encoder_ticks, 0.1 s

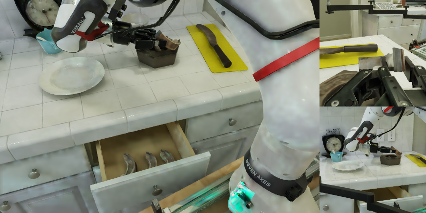R joints 21 53 -4 -76 -41 58 -36, 504 -23 314, -58 -80 -13, -81 58 5, 29. Camera -130 374 714, 62 -38 -69, -51 -86 1
2290,2647,2007,1183,1582,2710,1634,29

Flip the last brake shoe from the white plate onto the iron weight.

2298,2693,1997,1232,1573,2695,1654,0
